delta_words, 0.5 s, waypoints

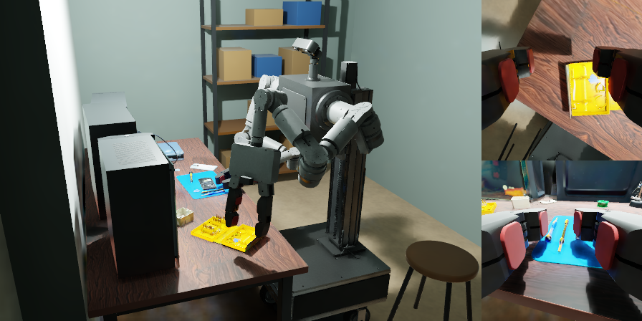R -92 808 1909, -84 16 -52, -53 1 85, 52. L 19 739 1345, -12 97 -20, -76 4 64, 106. Camera 852, 0 34 94, 100 0 0

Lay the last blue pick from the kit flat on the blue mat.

R up 35 tipaway 0 open 54 L right 0 tipaway 0
